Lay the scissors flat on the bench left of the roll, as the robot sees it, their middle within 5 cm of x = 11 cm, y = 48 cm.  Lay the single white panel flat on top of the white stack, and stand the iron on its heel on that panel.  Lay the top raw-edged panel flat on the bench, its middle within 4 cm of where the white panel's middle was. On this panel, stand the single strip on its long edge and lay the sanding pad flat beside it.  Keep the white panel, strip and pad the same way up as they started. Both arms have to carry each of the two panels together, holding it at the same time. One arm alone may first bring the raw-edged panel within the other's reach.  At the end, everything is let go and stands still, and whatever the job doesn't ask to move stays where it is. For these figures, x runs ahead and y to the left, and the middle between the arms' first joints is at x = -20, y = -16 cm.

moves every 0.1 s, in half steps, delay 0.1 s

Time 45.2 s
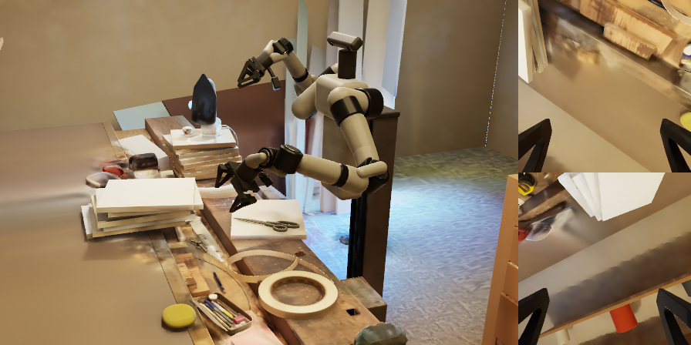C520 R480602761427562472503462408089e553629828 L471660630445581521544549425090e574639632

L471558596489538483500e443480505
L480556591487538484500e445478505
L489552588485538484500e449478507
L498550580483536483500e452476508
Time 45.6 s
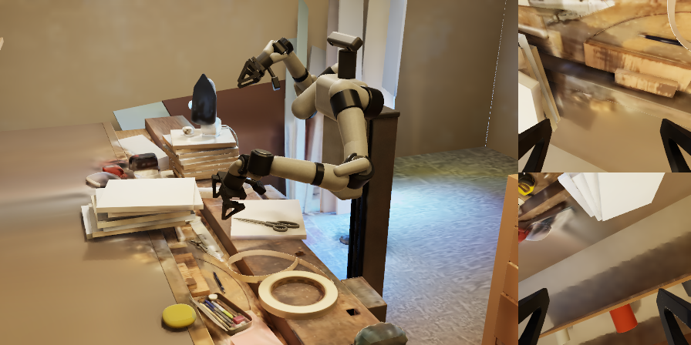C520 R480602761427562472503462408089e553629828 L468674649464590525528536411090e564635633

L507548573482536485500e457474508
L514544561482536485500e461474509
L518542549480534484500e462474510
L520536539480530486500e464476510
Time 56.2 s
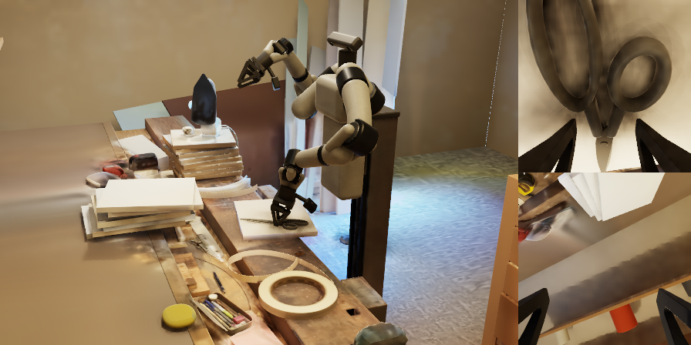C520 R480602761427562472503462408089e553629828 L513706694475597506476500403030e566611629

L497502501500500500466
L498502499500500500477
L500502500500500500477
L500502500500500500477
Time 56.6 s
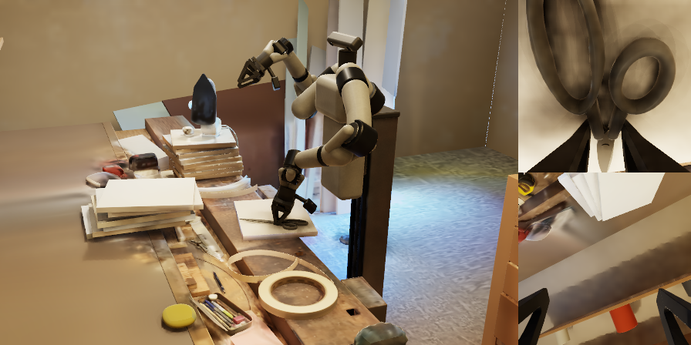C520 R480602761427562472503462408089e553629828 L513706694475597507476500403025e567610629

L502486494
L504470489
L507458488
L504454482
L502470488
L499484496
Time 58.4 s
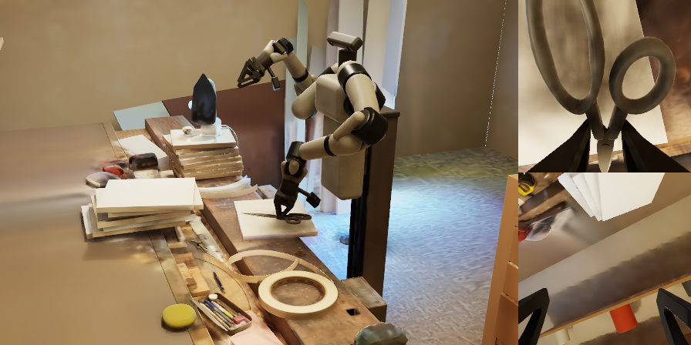C520 R480602761427562472503462408089e552629828 L515698684475597508476502403025e574600627

Re487512495 L507492422
L507492422
L507492417498496499490
L509494418
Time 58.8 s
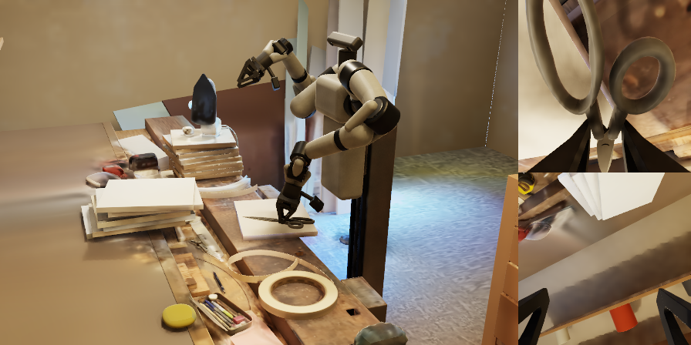C520 R480602761427562472503462408089e551630828 L517695671475596509476503403025e581593627

L510496419496492501490
L514496422497490501490
L513496424497488501490
L510496419497484501490
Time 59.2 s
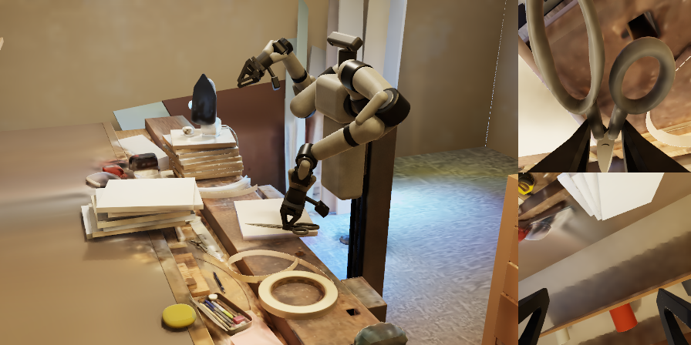C520 R480602761427562472504462408089e551630828 L520694657475597507481502402025e587588627

L512498419497482501490
L514498422497480501490
L519500424497476501490
L519502424499472502490
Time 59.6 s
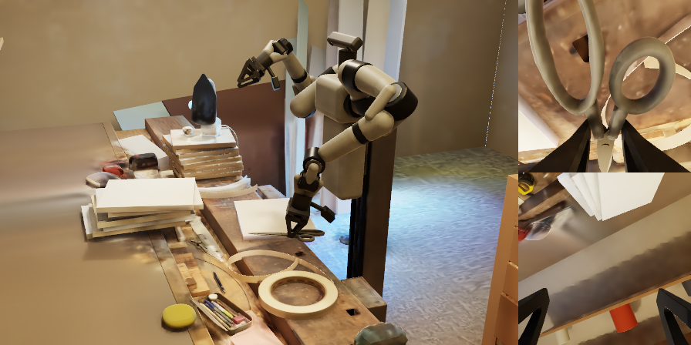C520 R480602761427562472504462408089e551630828 L522694643474597503494501400025e591585628

L522504429499474502490
L522504429497474501490
L525506430500470500490
L523506436500472500490
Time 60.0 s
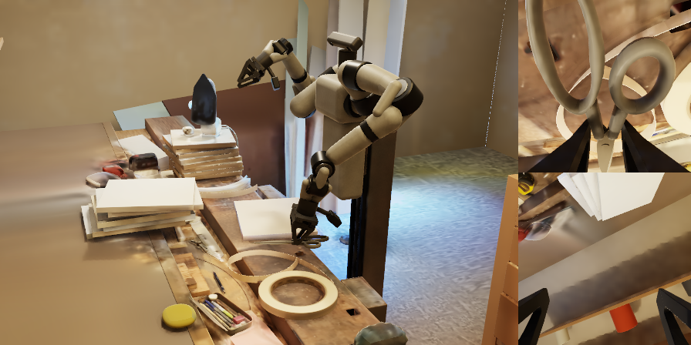C520 R480602761427562472504462408089e551630828 L526693629473596497513501401025e594582629

R493510502498496493500 L524506434497474501490
R484520503497494486500 L525506432500472500490
R484518503496494488500 L525506432500474500490
R481524506495492483500 L523504430497472501490
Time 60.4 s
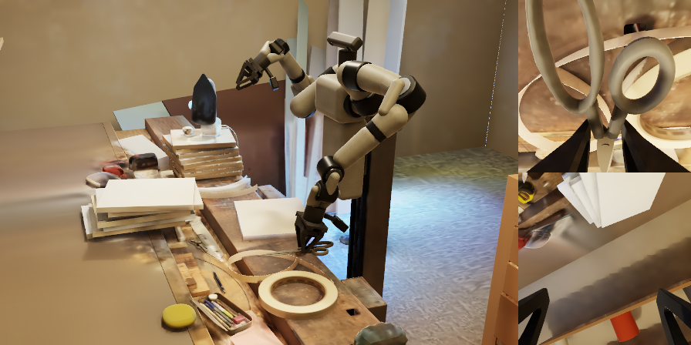C520 R478605762432566468504460408089e550629828 L530694616474596492530500405025e596581630

R475532510492490476500 L525506432497470501490
R474530512492492476500 L526508435498474499490
R485530507490492479495 L525506430498474499490
R490532505487492476495 L526506429498470499490
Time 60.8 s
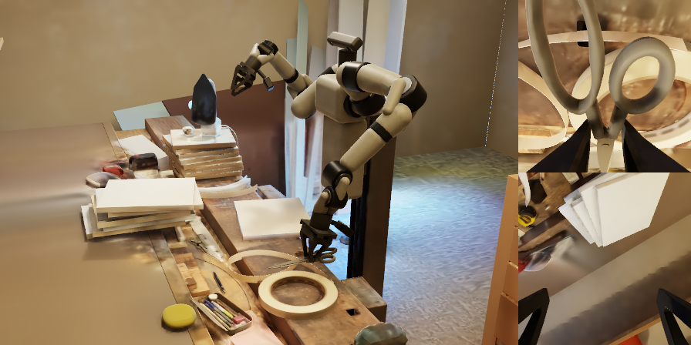C520 R474610764445574461502455411087e548628829 L534694605475596488547501412025e596581630

R492530504487494478500 L523506436498474499490
R495530502487494478500 L524506434498474499490
R498532499485492477500 L525508430498470499490
R497530501487494478500 L526508435498474499490
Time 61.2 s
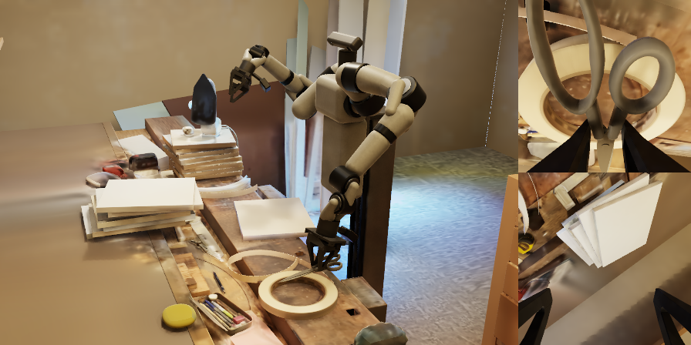C520 R473617764459577451498446416084e548628829 L539694591478596482564500423025e595582629

R498528499486494480500 L524510439498476499490
R499532497485494477500 L523510436500472500490
R499532497484496479500e494514498 L524508439500474500490
R501528498484496479500e495516496 L526518439501480498490
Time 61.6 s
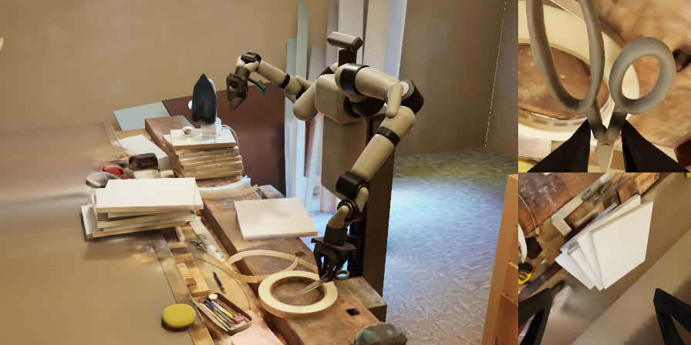C520 R472624764473577442492438422084e547629830 L543694578481595477576500435025e593585628

R503522499483496481500 L528528440501484498490
R500520500485496482500 L528530442501484498490
R500528500486496480500 L528538446501490498490
R503532499485496477500 L524544445
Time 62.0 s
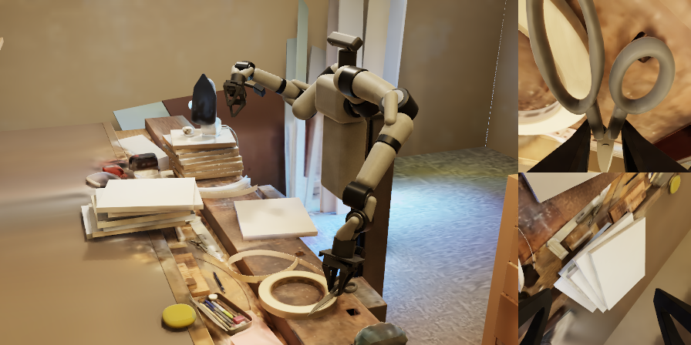C520 R473628764485574434486432428084e547630829 L547698565482595476583501444025e589592626

R504530495484496479500 L527548448
R501534496482496474495e494512498 L527552455
R504540495479494471495e491512497 L524554458
R503540497479496469500 L516554478
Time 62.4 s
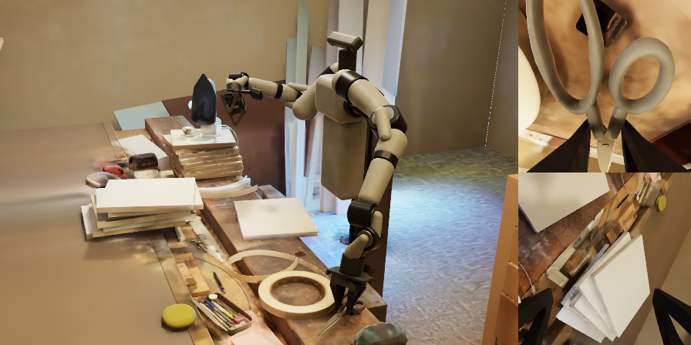C520 R474637762504564423473427438079e546631830 L551705553482595474583500444025e582604624

R503534497479496471500 L512552502
R503526497488498481500 L507534511503500497522e503526499
R500512500496500494500 L504514506503498499522e507512498
L513506500499498496519
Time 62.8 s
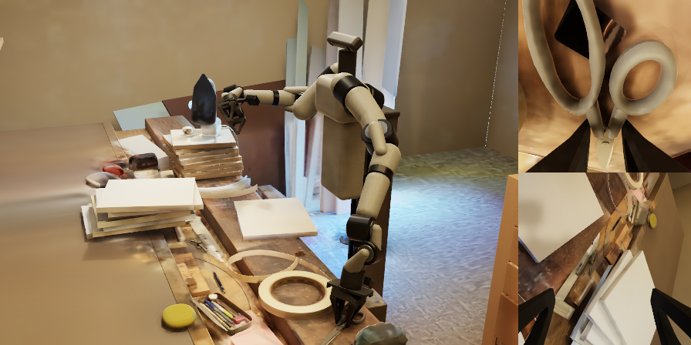C520 R475642762512557419465426443079e545632830 L548710555480595477582503443042e580610624

R498496499 L520508497498498495500
R497498501 L516506497
R497498501 L514506497
L510504497
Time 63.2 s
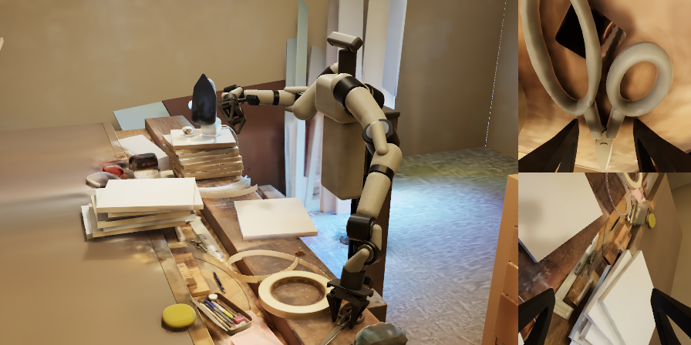C520 R475641762512557419466425443079e545632830 L550711554482596477583502444045e581609624

L509486505
L509466510
L509452512502496501500
L501448504501492503500
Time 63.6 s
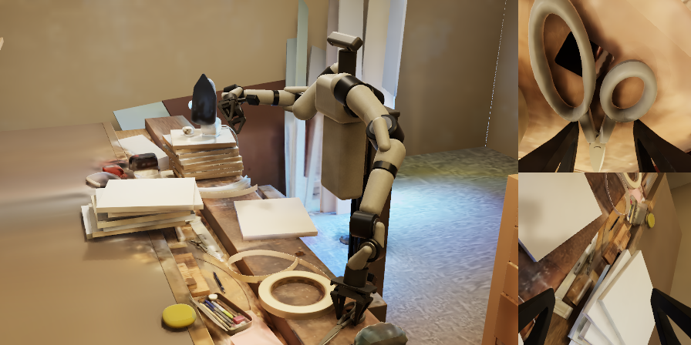C520 R475641762511557419466425443079e545632829 L553707557484596478583501445045e583605624

Re499512496 L502458507501492503500
Re499512496 L501476509
L500486511506494502500
L497488514507492505500
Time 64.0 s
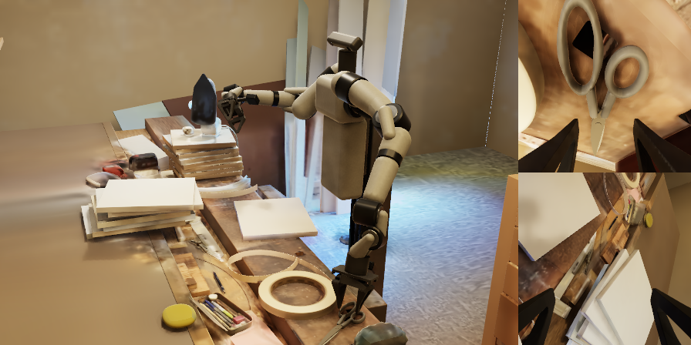C520 R475640762511556418466424444079e545633829 L553702559483596479586504450045e587598624

L498488516505490504500
L500488513504492501500
L497486509504492501500
L497486509505492504500
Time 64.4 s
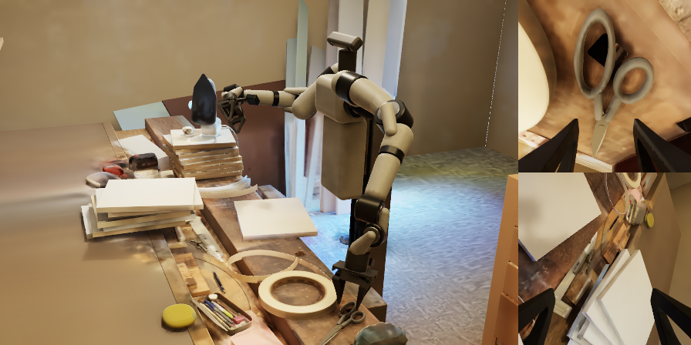C520 R475640762511557418466425443079e545633829 L553700561483597481589506455045e588596624

L500490513506494502500
L502496507
L497496503
L495496502
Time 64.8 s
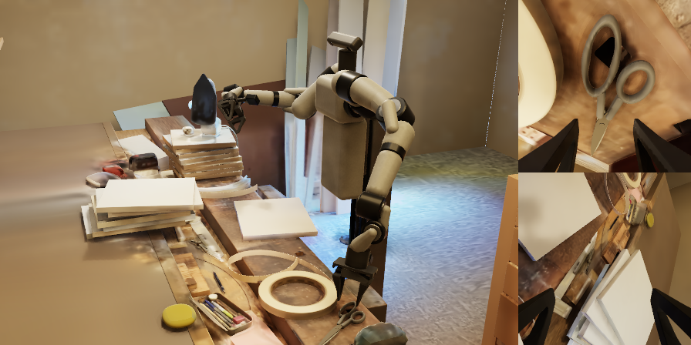C520 R475641762511557418466425443079e545633829 L554700562483597482590508457045e589595625

L495498502
L495498502
L497498503
L497498503
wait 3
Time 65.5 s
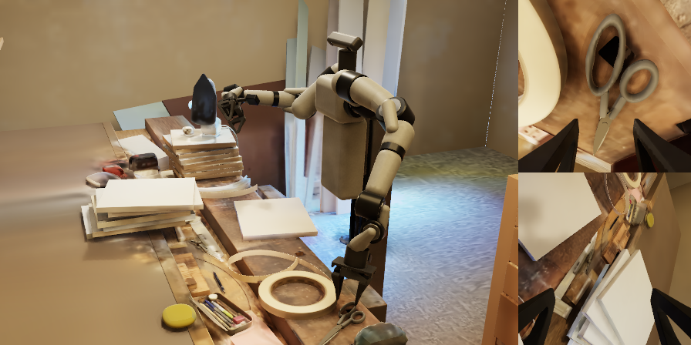C520 R475641762512556418466425444079e544633829 L553699564483597483591509459045e590593625

R503516497492498486500 L502492524509486503500
R507534492484496473500 L503482550519474507500
R511542493479496465500 L507476562525470507500
R511538493478498466500 L508474558523472506500
R511536493478498466500 L509480563524474504500
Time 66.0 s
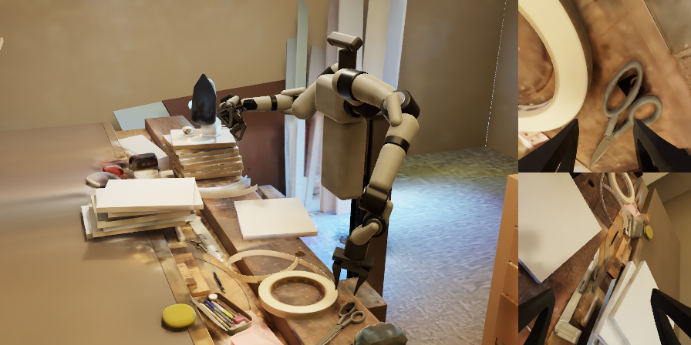C520 R477649760524544413452427450079e542632829 L554696575481598495596518478045e593589626

R512536491478498466500 L507484569526474503500
R514536492481498465495 L507486569528474504500
R513532494481500465495 L510488567528476504500
R514530497481502465500e484496498 L514492567529476502500
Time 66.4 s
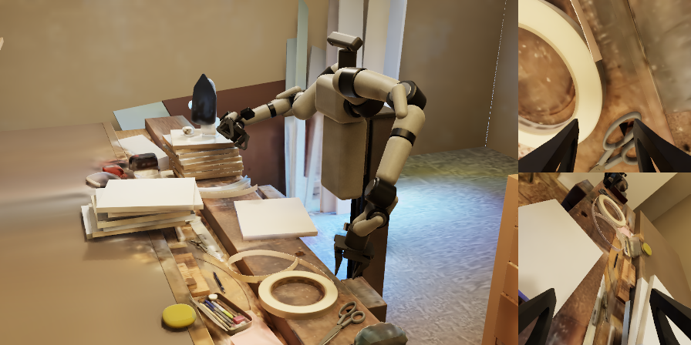C520 R481657759534524409435436459074e539631830 L555694590477597511597523499045e597584629

R514530497483502466500e482494498 L515496569530476500500
R516526497484504467500 L516498568529476498500
R515526499486504467500 L520502567529476496500
R523530500484508462500e492494499 L524504562530476494500
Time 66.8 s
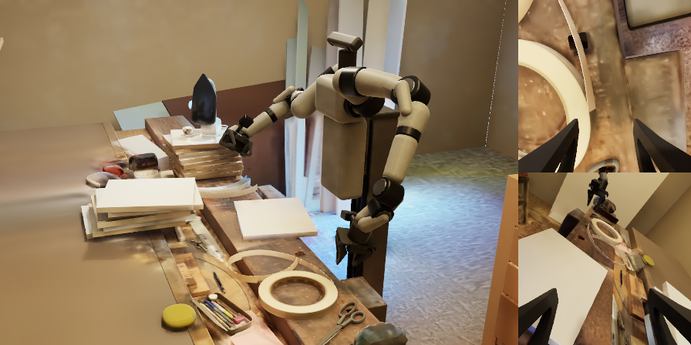C520 R483661758537511408426444464074e536629829 L557693604475593527596520521045e599581630

R500500500500500500500 L500500500500500500500
R500500500500500500500 L500500500500500500500
R475466493495500509500 L491496501
R499500497496502492500 L501500504504494499500
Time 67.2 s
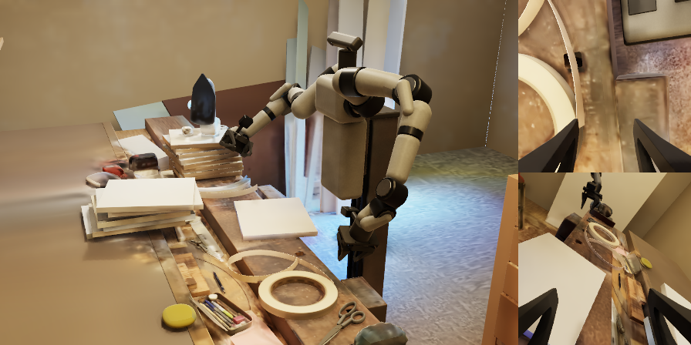C520 R483661757536503407421448467074e533626830 L558693606473591531595519526045e600581630

L504504501
R497498503e530534500
Re530534498
hold
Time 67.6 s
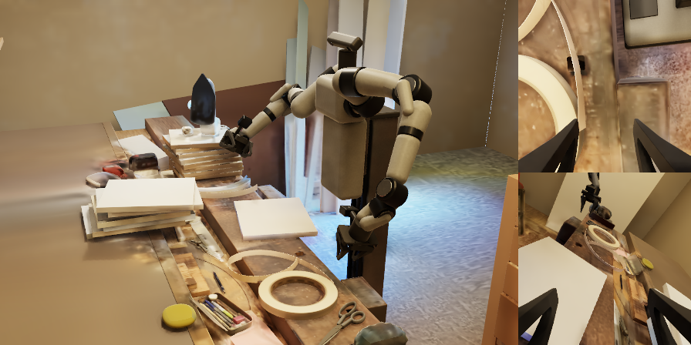C520 R483661757536503407421448468074e533627829 L558693607474591531595518526045e600581630

R502504501
hold
hold
hold
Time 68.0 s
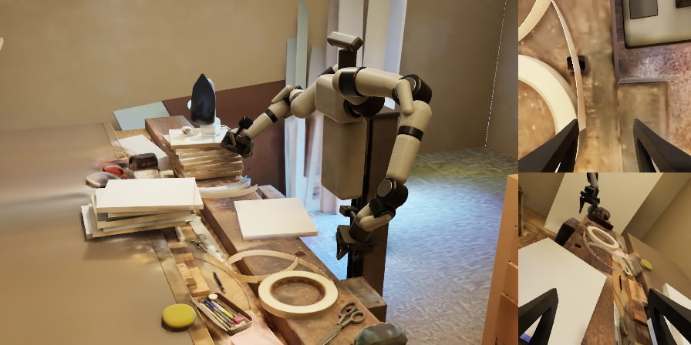C520 R484662757535503407420449468074e535629829 L558693607474591531595518526045e600581630

hold
hold
hold
hold
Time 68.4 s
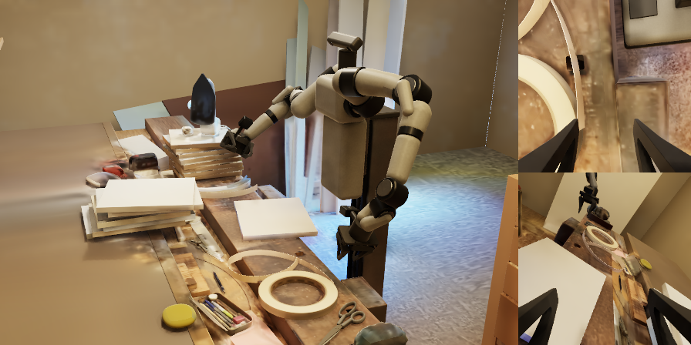C520 R483662757535503407420449468074e535629829 L558693607474591531595518526045e600581630

hold
R510506491496502492500 L512502515507494498500
R519514482493504485500 L523506532514488497500
R531520469488508474495 L530510547522484493500
R539528463487512465495e517512500 L531510554525480490500
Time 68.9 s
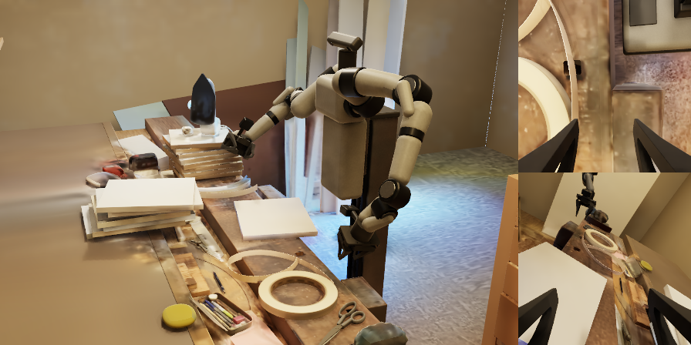C520 R486664754534497406416454471072e537631829 L561694611474589537593513535045e600581631

R542526460485512465500e519512501 L520508556528478489500
R547526460486510463500 L518510556530476488500
R546520461485510465500 L511508551529476489500
R548518462485512465500 L509508550529476489500
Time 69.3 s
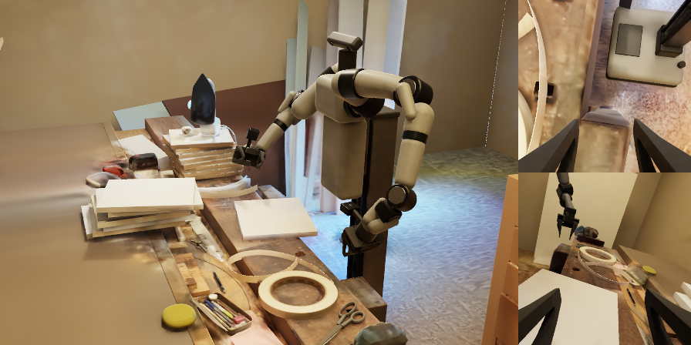C520 R495668746524481405405474482069e542634829 L564695621472582550586498551045e601582631

R553518466483512464500 L501504549530474488500
R556514469483510464500 L496504545530474488500
R558510476483510464500e513506498 L488502545529474489500
R559508479483508464500e507500498 L488502545529476489500
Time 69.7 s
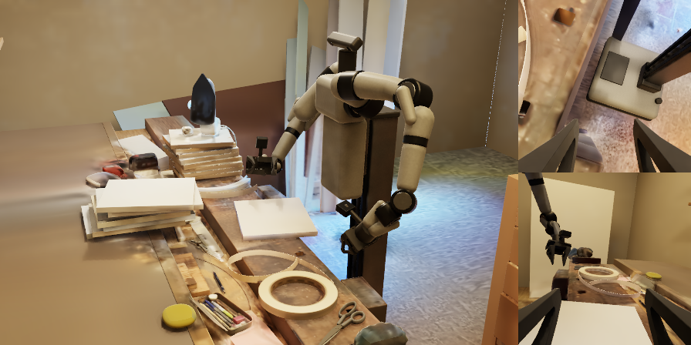C520 R506672740510465407400497491069e549638829 L563695629467573560575481564045e600583630

R558504487483506466495 L484502545531476490500
R551498493481510470495 L482502543531476490500
R551500500483512466495e515500499 L482506544531476490500
R554502503484512462500e510494502 L480506548533476491500
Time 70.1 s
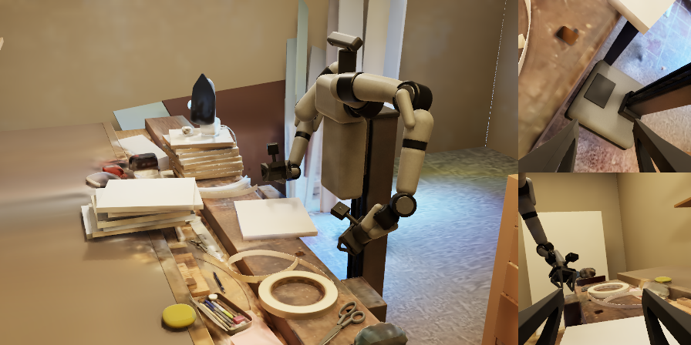C520 R518673738497454411402519494064e552638829 L559695636460562567561463570045e600585630

R543500509488512464500 L483508547535478491500
R532500512489514466500 L484508545535478491500
R542508513490514462500 L486510544533478491500
R541512515491514461500 L488512545533478491500
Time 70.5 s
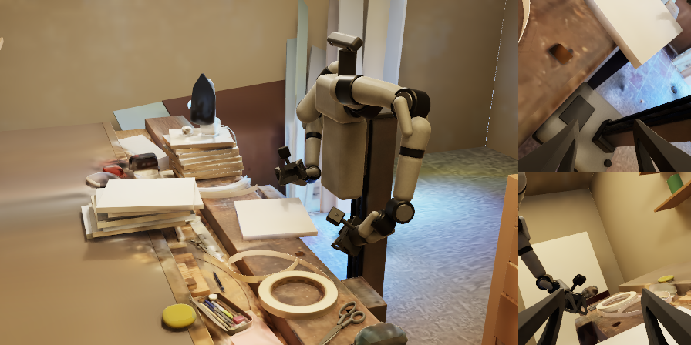C520 R527673739478450416409541499063e555638829 L555696643451548573547444569045e599590629

R534514517492514463500e500492500 L490514545535478491505
R530516517494514464500e498494499 L492514546537478492505
R521520518497512467500 L494516547537478492500
R516524521498514465500 L496518547535478491500
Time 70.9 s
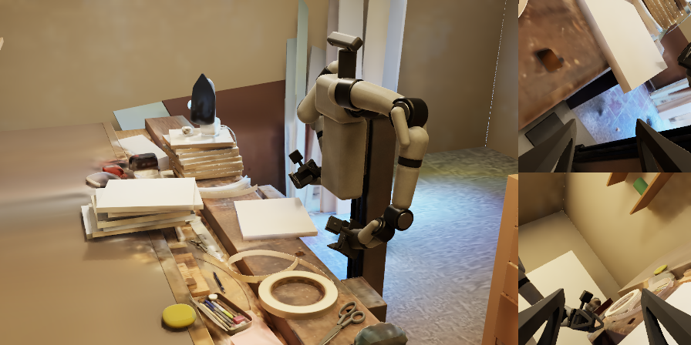C520 R533676742459453422422563504063e558637829 L553698650441534573533428560049e598596628

R525530520497512461495 L499520549535478491500
R527532518495512460495 L501520549535480491500
R521534518496512464500 L500522551537480492500
R521538518497514463500 L500522551537478492500
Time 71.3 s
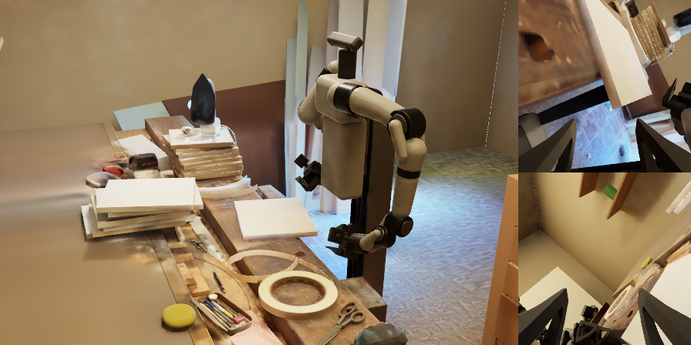C520 R538681746442464427441581507058e560636829 L552702657431520569521414546049e597603627

R521542518497514463500 L502522554536478490500
R521546518494514464500 L502520552536480490500
R517548519494516464500 L504518555535480491500
R517550519494518464500 L502518558535478491500
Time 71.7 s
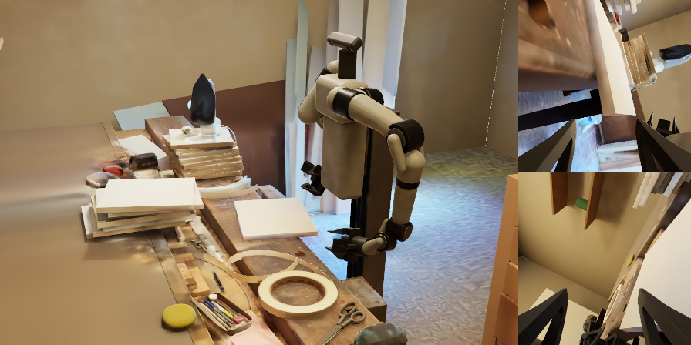C520 R541690749428477435464593508058e562637828 L552706665421510561510405528049e597612628

R512554515493520468495 L501516560536478490500
R509558512493522468495 L501512560536480490500
R506536506495514479500 L500506540524488494500
R502530501495512485500e496516488 L500502530516494497500
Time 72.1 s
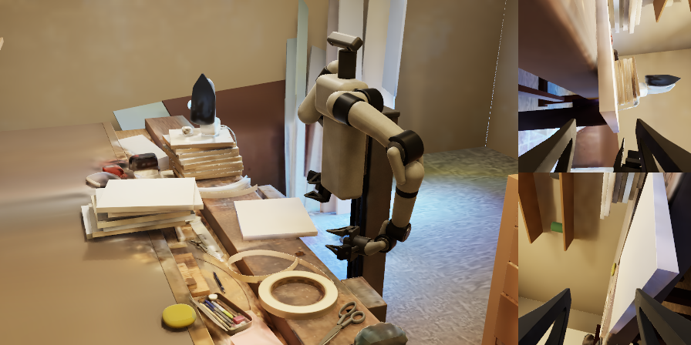C520 R542699751417489445483598506052e565639826 L553709675414503551502400509049e598619629

R498536499495512485500e495520485 L498502523514494497500
R488536498495512485500 L499502521512494496500
R482526498495510490500 L500500523511494498500
R492524499497510490500 L498498516509496499500
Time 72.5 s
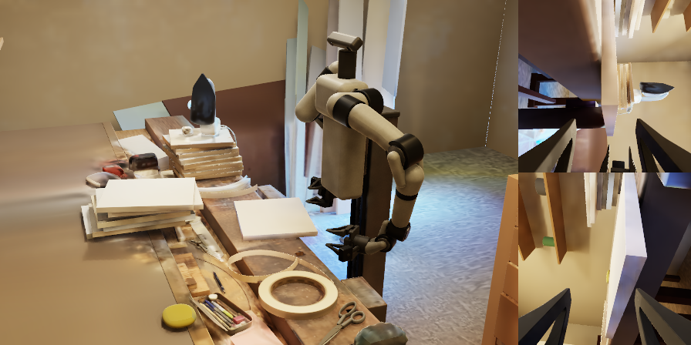C520 R542704750413495451492600502052e566642824 L553710677412502548499400503049e598622630

R494522498497508490500 L498498510
R496522499499506491500 L496496505
R496520499498506493500 L496496505
R494520498498506493500 L498496506
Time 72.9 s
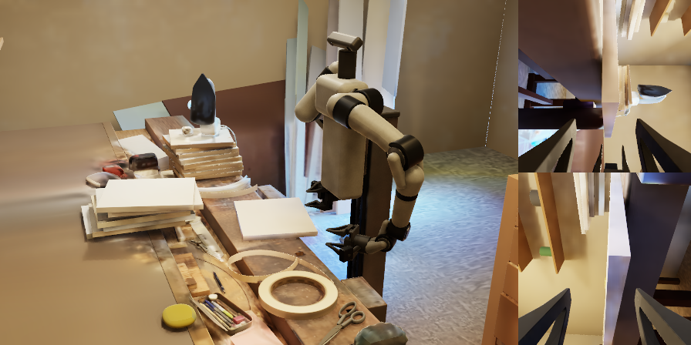C520 R542707750411497455497600500052e567643823 L553710678412502547499400501049e599622630

R494520498498506493500e496510492 L496496505
R498514499500504494500 L497498503
R497506501
hold
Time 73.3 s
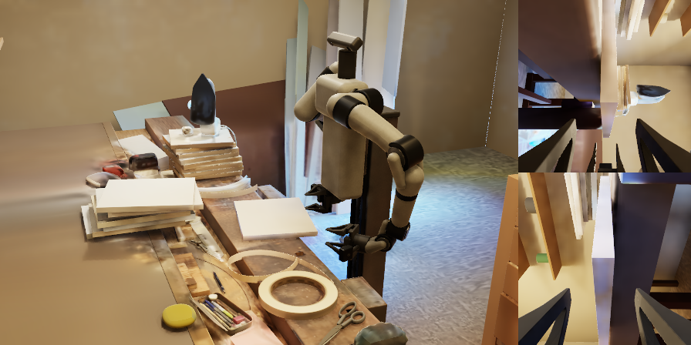C520 R541710749409499457499600499052e567645822 L553710678412501547499400500049e599622630

hold
R501504503
R501504503
hold
R487502495500500500492 L483500511500500500496
R472500490500500500492 L466500522
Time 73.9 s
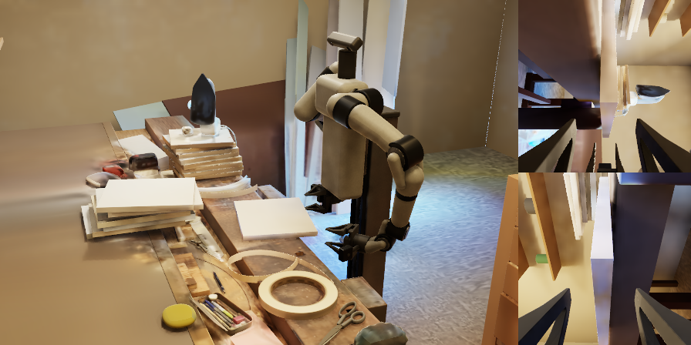C520 R539710749409500458500600499047e567645821 L551710680412501547499400499046e598623630

R476500491500500500495 L472502519
R476498489 L472500511
R479500488 L474504507
R475498487 L471502509
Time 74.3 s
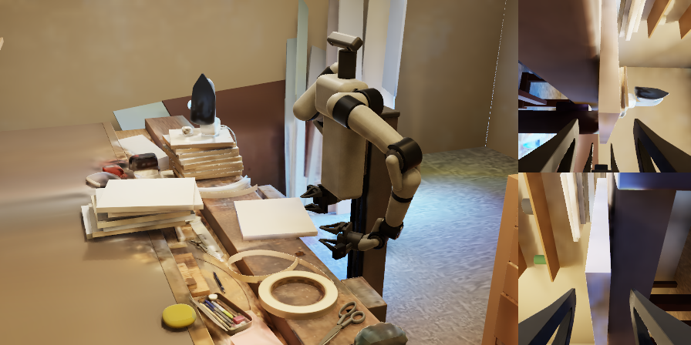C520 R536711748409501458501600500044e565645821 L547710683412501547498400498045e598625631

R483496489 L478502507
R488498491 L483500506
R488498491 L483502505
R486498491 L482502504
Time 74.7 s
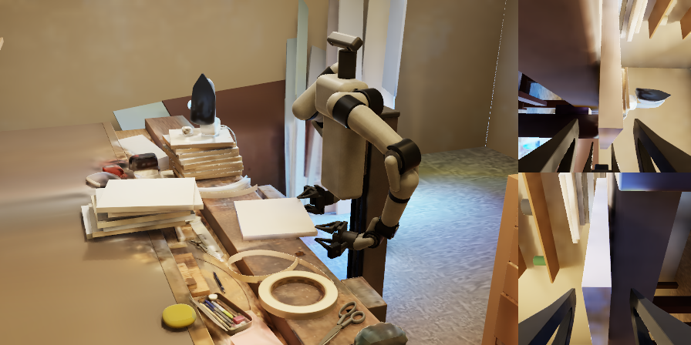C520 R533711747409500458501600500044e564646821 L544710685412501547498400498045e597625631

R486496491 L482500504
R488496491 L483500505
R488496491 L483502505
R492498493 L489502502
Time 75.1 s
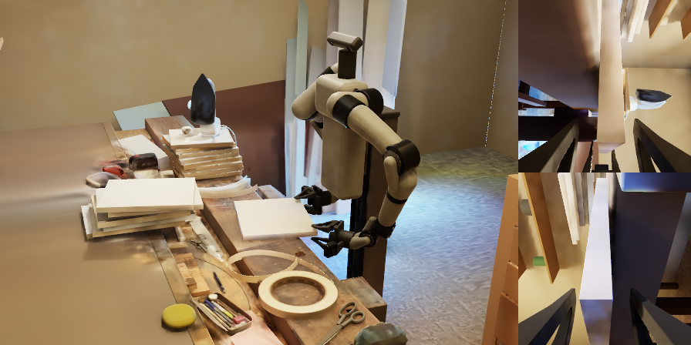C520 R530711745409500458500600499044e563646821 L541710686412501547498400498045e597626631

R496498494499500502460 L492502497496502501460
R499498497500500500460 L497502497496502501460
R499498497500498500469 L497502497496500501470
R501502498500498500483 L498504495496500499483
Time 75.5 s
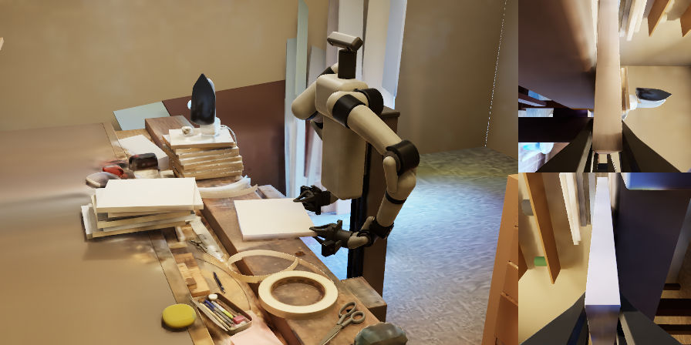C520 R530710745409499458500600499018e563646820 L540709687412500548499400499019e596626631

R499500497500500500483 L499506496496500499483
R500500500500500500483 L499506497498500499483
L499504497
hold
L499502497
L499504497
L497504497
L497502497
L497502497
L497502497
R497484501500498506490 L496486499498498506490
R495466502499498515490 L497468503495498513490
R478450503497496520490 L483452505496496518490
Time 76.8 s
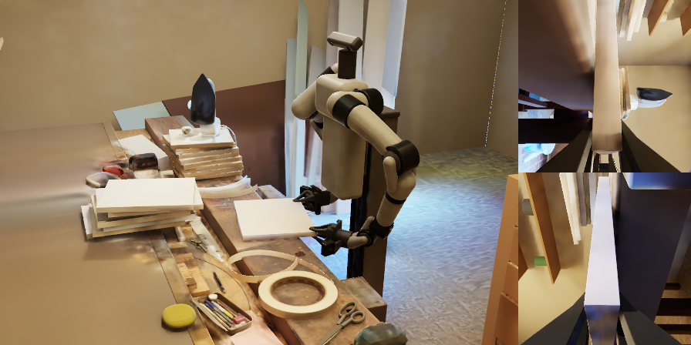C520 R529709745409499458499600499018e562646821 L540709687412500547501400501018e597626631

R461436501496494524490 L468438505498496523490
R449432499495494526490 L458436499497496525490
R443430498495494526490 L454434498496496524490
R444432497496494524490 L449434499496496524490
